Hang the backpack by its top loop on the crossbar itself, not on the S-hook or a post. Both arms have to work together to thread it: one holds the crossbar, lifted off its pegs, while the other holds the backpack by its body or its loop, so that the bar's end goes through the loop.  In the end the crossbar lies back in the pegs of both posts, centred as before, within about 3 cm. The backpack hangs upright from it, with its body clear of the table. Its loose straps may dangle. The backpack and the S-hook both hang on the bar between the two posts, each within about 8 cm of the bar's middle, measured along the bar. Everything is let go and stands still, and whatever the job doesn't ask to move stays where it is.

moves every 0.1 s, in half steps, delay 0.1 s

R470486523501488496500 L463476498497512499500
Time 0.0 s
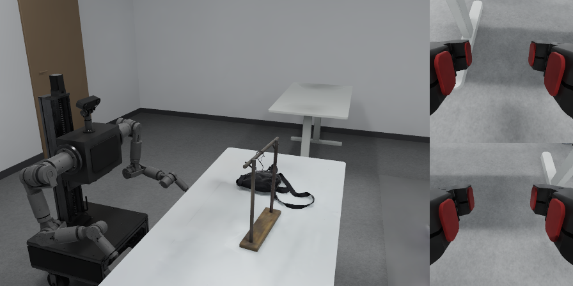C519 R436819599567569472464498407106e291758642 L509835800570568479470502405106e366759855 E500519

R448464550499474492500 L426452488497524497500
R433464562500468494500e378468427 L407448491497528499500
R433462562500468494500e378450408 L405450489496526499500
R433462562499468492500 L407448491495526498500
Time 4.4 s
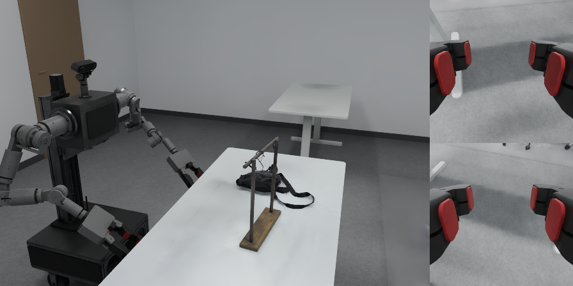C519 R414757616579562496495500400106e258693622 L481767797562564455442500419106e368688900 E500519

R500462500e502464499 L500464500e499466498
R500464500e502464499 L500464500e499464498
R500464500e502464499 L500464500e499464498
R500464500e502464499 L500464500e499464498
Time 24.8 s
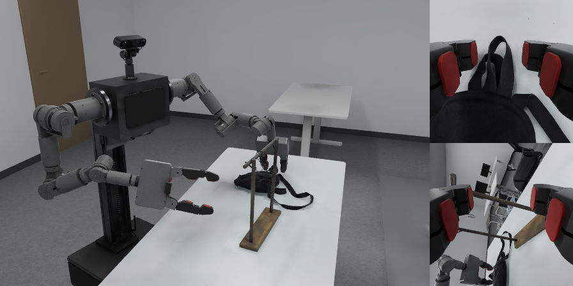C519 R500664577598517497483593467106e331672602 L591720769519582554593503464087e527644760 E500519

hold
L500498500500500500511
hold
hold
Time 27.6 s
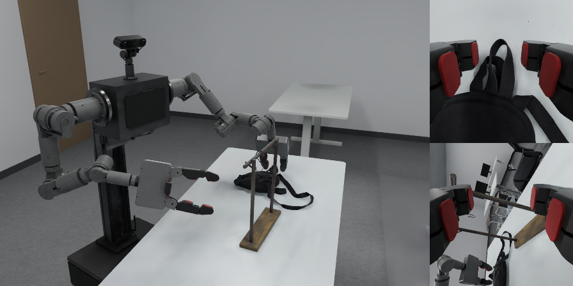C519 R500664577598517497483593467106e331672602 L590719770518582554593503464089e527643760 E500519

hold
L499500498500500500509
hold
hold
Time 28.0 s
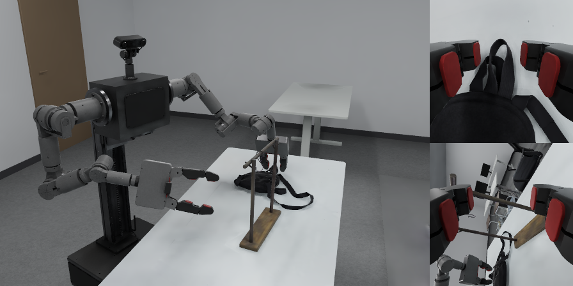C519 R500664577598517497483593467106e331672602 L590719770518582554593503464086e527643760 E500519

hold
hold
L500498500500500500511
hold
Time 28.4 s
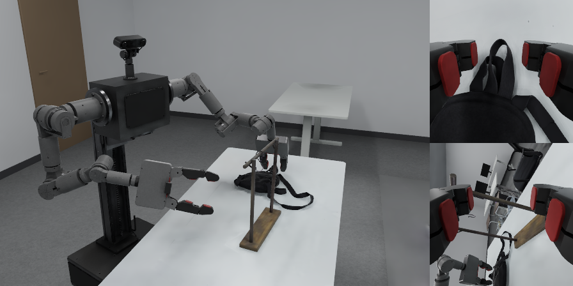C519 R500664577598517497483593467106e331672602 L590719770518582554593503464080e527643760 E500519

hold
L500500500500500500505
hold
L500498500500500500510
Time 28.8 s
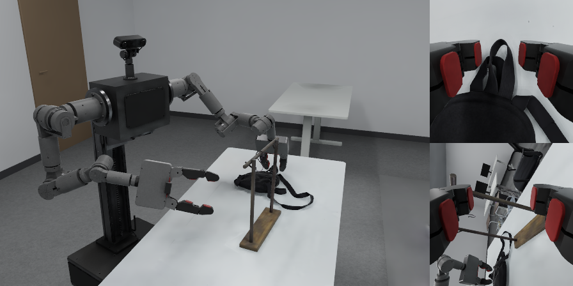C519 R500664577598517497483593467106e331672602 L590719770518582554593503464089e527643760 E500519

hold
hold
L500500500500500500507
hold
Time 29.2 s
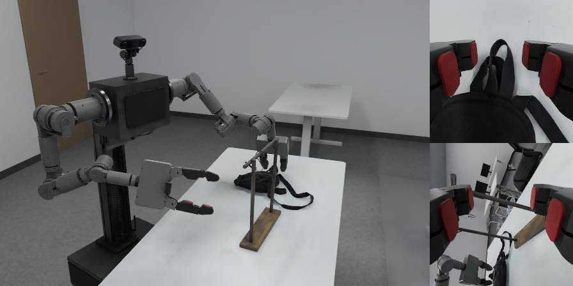C519 R500664577598517497483593467106e331672602 L590719770518582554593503464076e527643760 E500519

L500500500500500500507
hold
hold
L500498500500500500511
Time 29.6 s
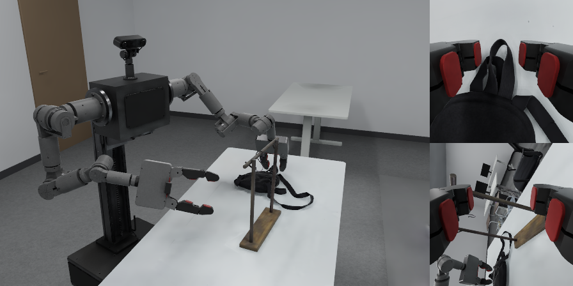C519 R500664577598517497483593467106e331672602 L590719770518582554593503464083e527643760 E500519

hold
L500500500500500500506
hold
hold
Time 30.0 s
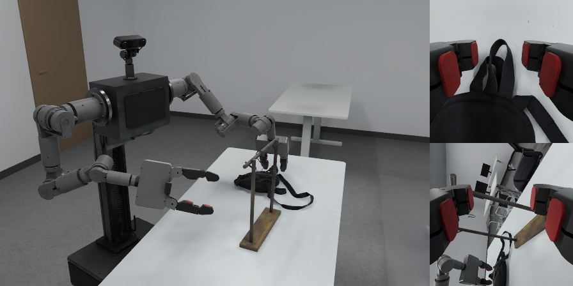C519 R500664577598517497483593467106e331672602 L590719770519582554593503464081e527643760 E500519

L500498500500500500511
hold
hold
hold
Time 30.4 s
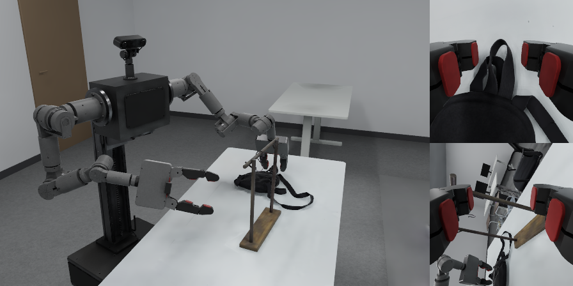C519 R500664577598517497483593467106e331672602 L590719770518582554593503464089e527643760 E500519

hold
L500500500500500500511
hold
hold
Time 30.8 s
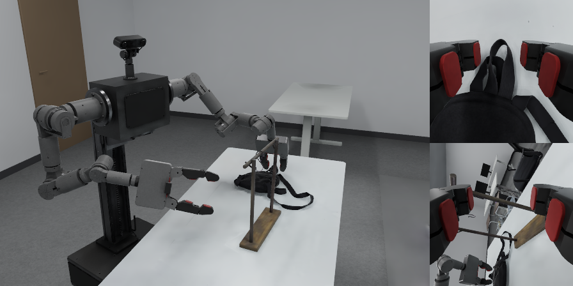C519 R500664577598517497483593467106e331672602 L590719770518582554593503464086e527643760 E500519

hold
hold
L500498500500500500511
hold
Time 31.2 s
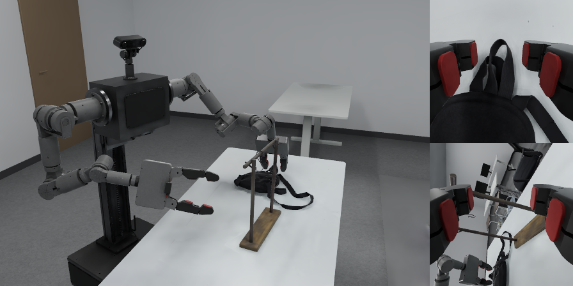C519 R500664577598517497483593467106e331672602 L590719770518582554593503464083e527643760 E500519

hold
hold
hold
L502500499500500500508
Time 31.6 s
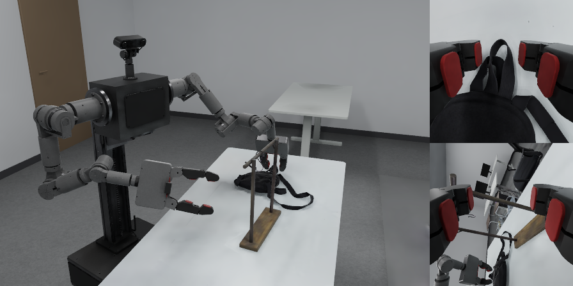C519 R500664577598517497483593467106e331672602 L590719770518582554593503464089e527643760 E500519

hold
hold
L500498500500500500508
hold
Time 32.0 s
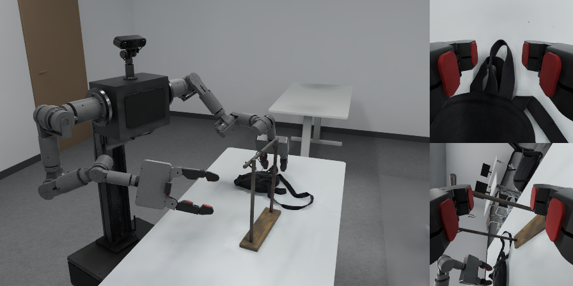C519 R500664577598517497483593467106e331672602 L590719770518582554593503464081e528643760 E500519

L500500500500500500508
hold
hold
L500498500500500500508
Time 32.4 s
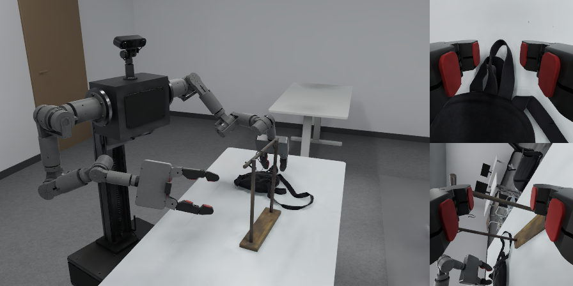C519 R500664577598517497483593467106e331672602 L591719770518582554593503464089e528643760 E500519

hold
L500500500500500500507
hold
hold
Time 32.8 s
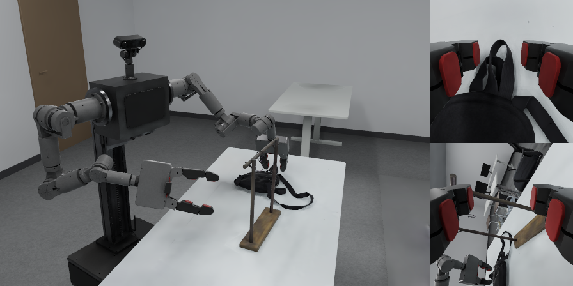C519 R500664577598517497483593467106e331672602 L591719770518582554593503464081e528643760 E500519

L500498500500500500508
hold
L500500500500500500509
hold
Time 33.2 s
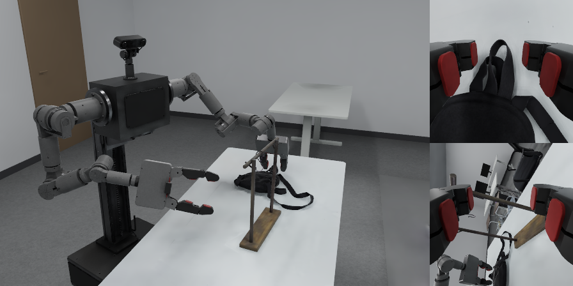C519 R500664577598517497483593467106e331672602 L591719770518582554593503464083e528643760 E500519

hold
L500498500500500500506
hold
L500500500500500500508
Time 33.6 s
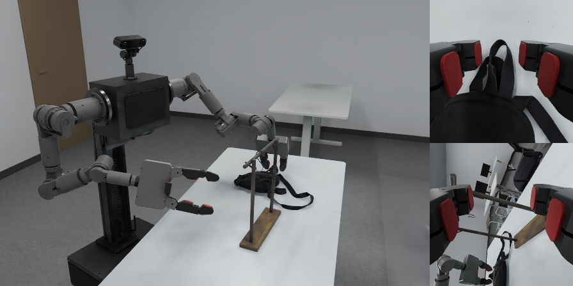C519 R500664577598517497483593467106e331672602 L591719770518582554593503464087e528643760 E500519

hold
hold
L500500500500500500509
hold
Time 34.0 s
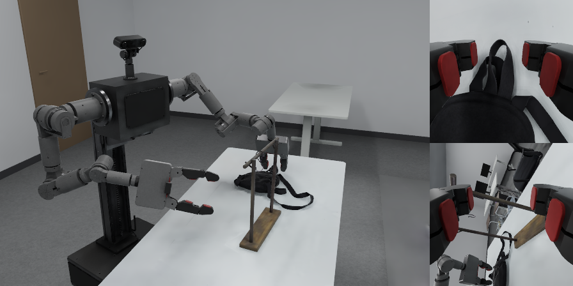C519 R500664577598517497483593467106e331672602 L591719770518582554593503464077e528643760 E500519

L500498500500500500507
hold
hold
L500500500500500500510
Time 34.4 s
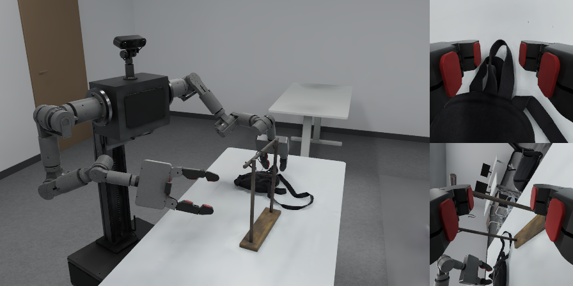C519 R500664577598517497483593467106e331672602 L591719770518582554593503464089e527643761 E500519

L499500496500506500500
L500500490500512500508
L501502487500508500500
L499502488
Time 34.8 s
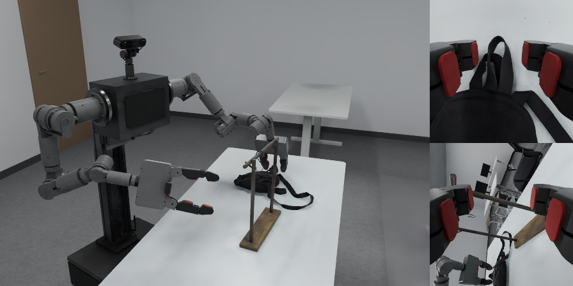C519 R500664577598517497483593467106e331672602 L591719768521582553591503460077e527644761 E500519

L500500493500500500460
L500500497500500500460
L500500500500500500460
L500498500500500500466
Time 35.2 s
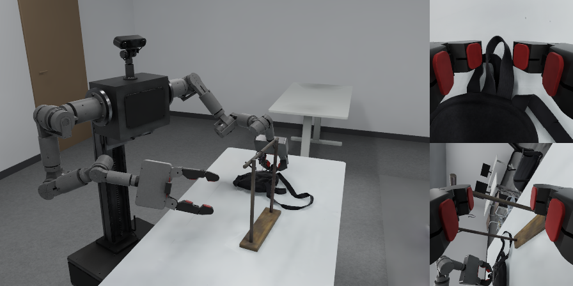C519 R500664577598517497483593467106e331672602 L590719768521582554592503460031e527644761 E500519

L500498500500500500479
L500500500500500500483
L500500500500500500485
L500498500500500500486
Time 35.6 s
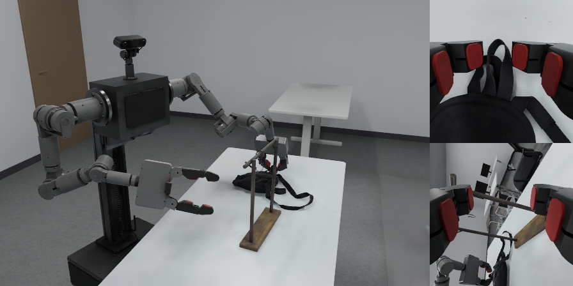C519 R500664577598517497483593467106e331672602 L590719768521582554592503460024e527644761 E500519

L500498500500500500486
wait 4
L500500500500500500540
L500500500500500500540
L499500498500500500540
L500500500500500500528
L500498500500500500540
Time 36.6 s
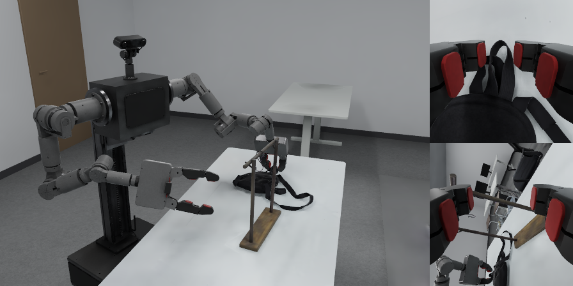C519 R500664577598517497483593467106e331672602 L590719768521582554592503460079e527644761 E500519

L500498500500500500509
hold
hold
hold
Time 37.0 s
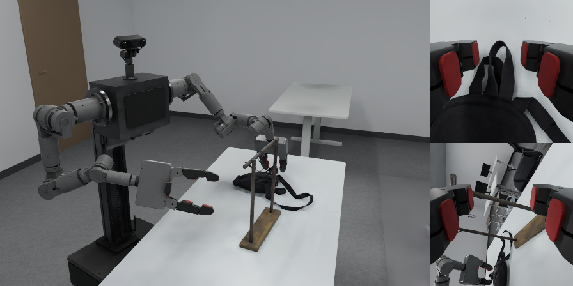C519 R500664577598517497483593467106e331672602 L590719768521582554592503460081e527644761 E500519

hold
L500500500500500500508
hold
hold
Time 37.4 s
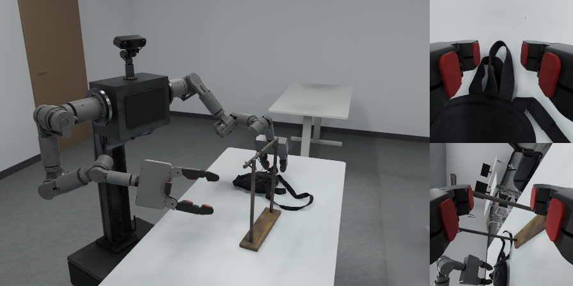C519 R500664577598517497483593467106e331672602 L590719768521582554592503460085e527644761 E500519

L500498500500500500505
hold
L500500500500500500509
hold
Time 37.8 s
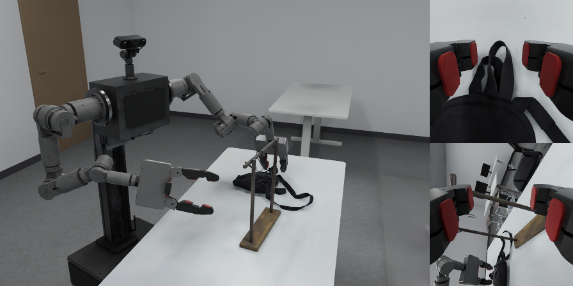C519 R500664577598517497483593467106e331672602 L591719768521582554592503460082e527644761 E500519

hold
L500498500500500500505
hold
L500500500500500500508
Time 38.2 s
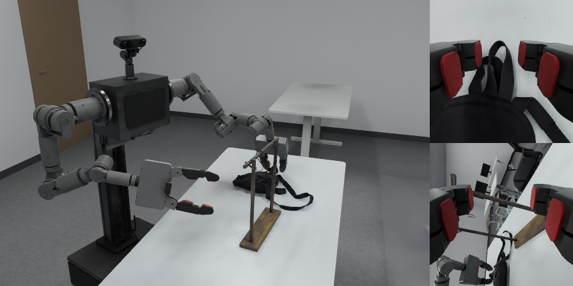C519 R500664577598517497483593467106e331672602 L591719768521582554592503460089e527644761 E500519

hold
hold
L500500500500500500508
hold
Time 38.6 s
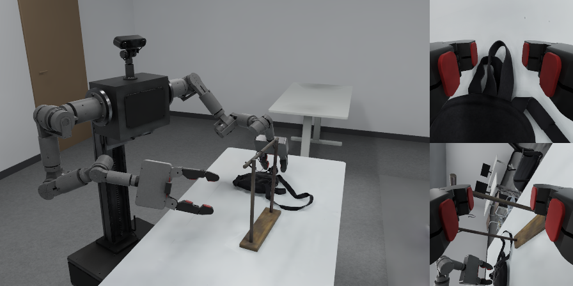C519 R500664577598517497483593467106e331672602 L591719768521582553592503460074e527644761 E500519

L500498500500500500507
hold
hold
L500500500500500500507
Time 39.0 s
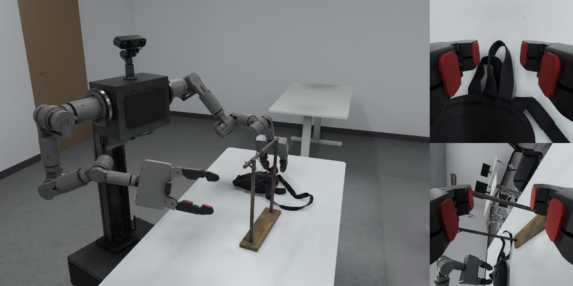C519 R500664577598517497483593467106e331672602 L591719768521582553592502460089e527644761 E500519

hold
L500500500500500500508
hold
hold
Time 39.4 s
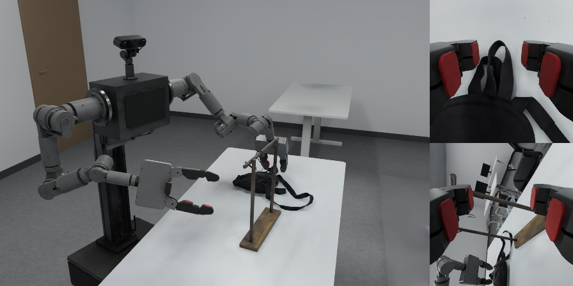C519 R500664577598517497483593467106e331672602 L591719768521582553592502460082e527644761 E500519

L500498500500500500507
hold
L500500500500500500509
hold
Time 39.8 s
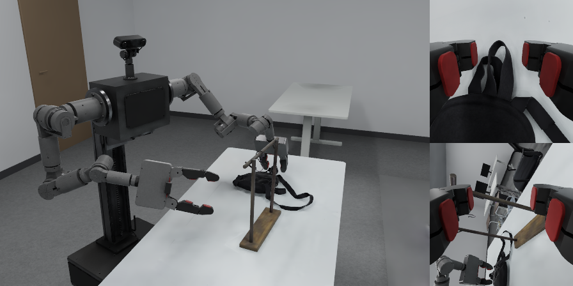C519 R500664577598517497483593467106e331672602 L591719768521582553592503460082e527644761 E500519

hold
L500498500500500500505
hold
L500500500500500500508
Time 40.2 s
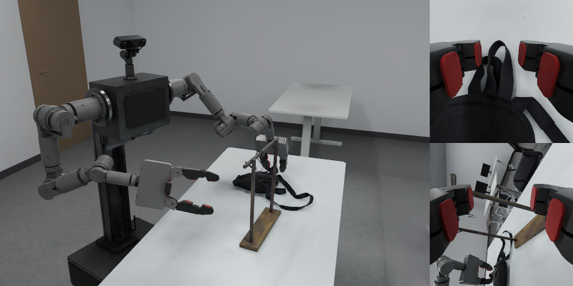C519 R500664577598517497483593467106e331672602 L591719768521582553592502460089e527644761 E500519

hold
L497500492500504500500
L493502488500508500506
L491506484
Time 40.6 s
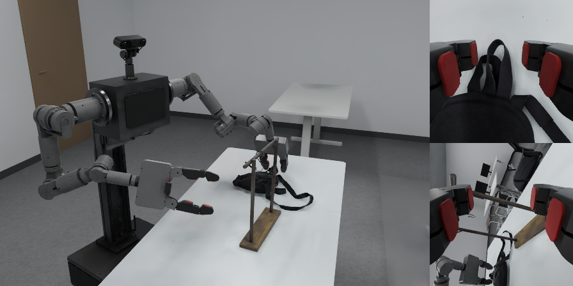C519 R500664577598517497483593467106e331672602 L590719766523582552590502457082e526645760 E500519

L491506484500502500507
L496502491500500500460
L499500498500500500460
L500500500500500500460
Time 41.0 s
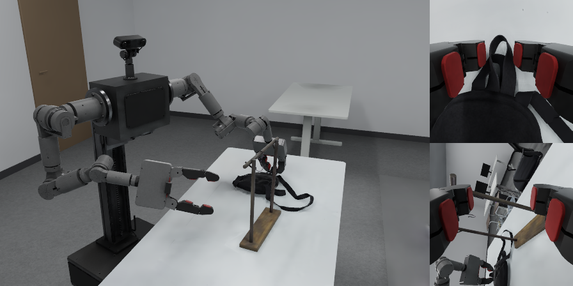C519 R500664577598517497483593467106e331672602 L589720764523582552590503456035e526646760 E500519

L500500500500500500465
L500500500500500500479
L500498500500500500484
L500498500500500500487
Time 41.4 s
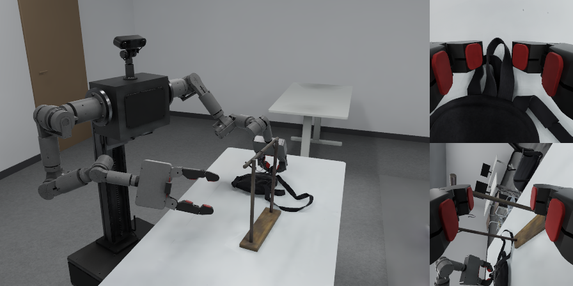C519 R500664577598517497483593467106e331672602 L589720764523582552590503456023e526646760 E500519

L500500500500500500487
L500500500500500500487
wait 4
L489452488484514509490
L480406475470526517490
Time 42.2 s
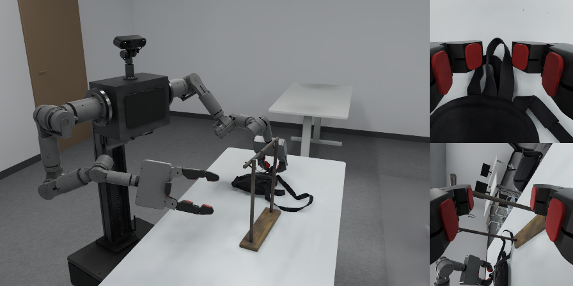C519 R500664577598517497483593467106e331672602 L588717761523585547588503452022e527644762 E500519

L474388474468532521490
L469392468469536522490
L468394464472540523493
L468396459475544523495
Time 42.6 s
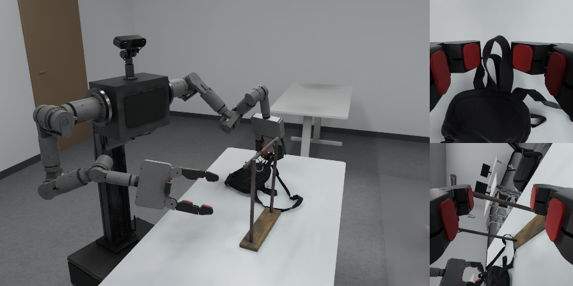C519 R500664577598517497483593467106e330672603 L581692754516597519569503428016e534633770 E500519

L484404465481546519495
L502410472484546512494e533412538
L536422488492546499494e525416561
L564434503497546490495
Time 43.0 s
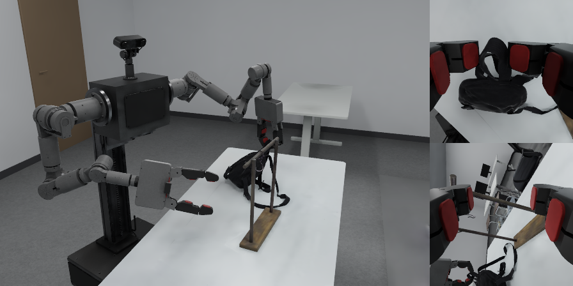C519 R500664577598517497483593467106e330672603 L583676750514599506545499411015e539620774 E500519

L590444511503544480495
L603448519504544475495
L607452521504544475495e490458572
L607452521504544475495e487462569
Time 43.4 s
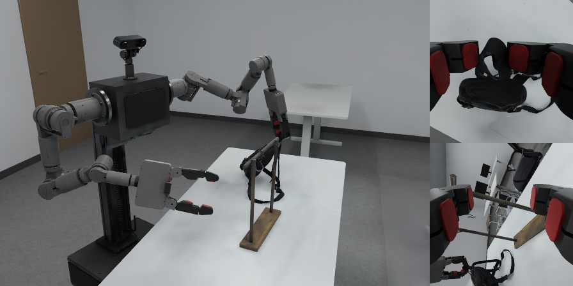C519 R500664577598517497483593467106e330672603 L603665752531595501513497401015e539610786 E500519

L603452519504544475495
L601452515505544474495
L578454495501546474495
L556454479498546477495
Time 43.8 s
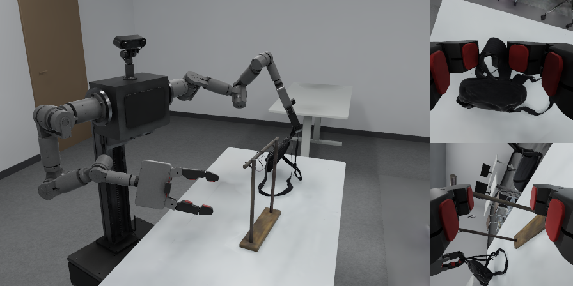C519 R500664577598517497483593467106e330672602 L623655754547588491479501402015e536606797 E500519

L525458449492548479495
L505458429489550481495
L491460417487550482495
L489460414486550481495
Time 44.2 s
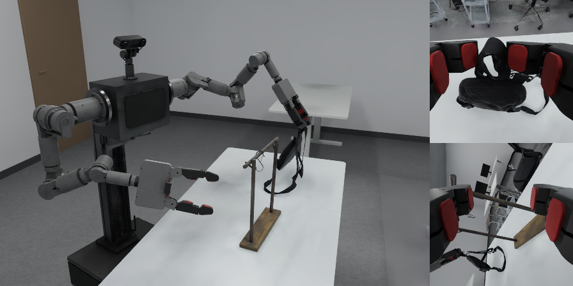C519 R500664577598517497483593467106e330672602 L625645739551578463442500419015e531610804 E500519

L487460411486552481495
L487460411487552482495
L473462418487550485495
L460464428485548486495
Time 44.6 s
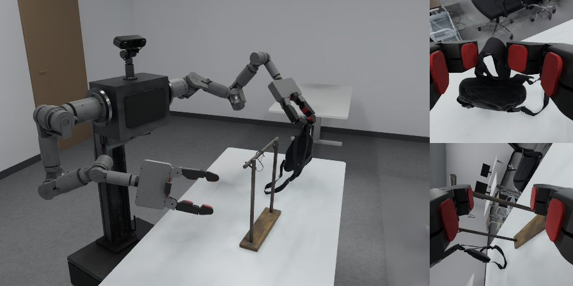C519 R500664577598517497483593467106e330672602 L620638723542567439416503445015e530614804 E500519

L434472447486546491495
L413478462487544492495
L394484474486542495495
L386488480488542497495
